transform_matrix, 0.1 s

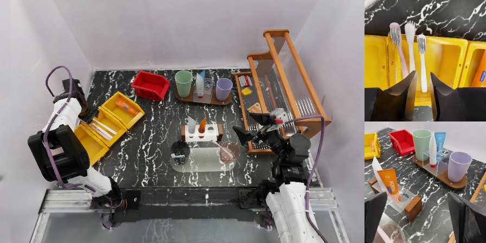R 245 -214 227, 80 60 5, 60 -80 -1, 90. L 346 443 106, 36 33 -87, 84 -52 15, 15. Camera -123 11 849, 51 2 -86, 0 -100 -2
right matrix: -0.039 0.600 0.799 0.245 -0.036 -0.800 0.599 -0.214 0.999 -0.006 0.053 0.227; gripper: 0.090
left matrix: 0.405 0.842 0.357 0.346 0.789 -0.519 0.328 0.443 0.461 0.149 -0.875 0.106; gripper: 0.015

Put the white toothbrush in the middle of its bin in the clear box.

right matrix: -0.039 0.600 0.799 0.245 -0.035 -0.800 0.599 -0.213 0.999 -0.004 0.052 0.227
left matrix: 0.401 0.853 0.334 0.351 0.789 -0.507 0.347 0.447 0.465 0.125 -0.877 0.091
